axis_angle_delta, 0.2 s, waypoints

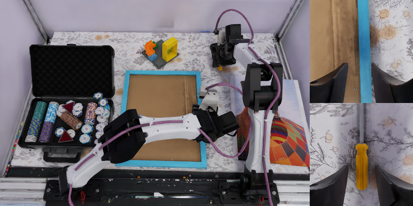R 567 -265 18, 55 14 -82, 23 -97 -1, 45. L 260 -153 52, 78 -1 -63, -5 -100 -4, 39. Camera -186 -5 929, 51 3 -86, 2 -100 -2

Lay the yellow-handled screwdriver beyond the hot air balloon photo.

right position: -1.1 -0.2 3.1; rotation: -0.06 0.59 -0.80 0.2; gripper: 4.5
left position: 2.3 5.2 4.9; rotation: 0.15 -0.17 0.97 6.2; gripper: 3.9
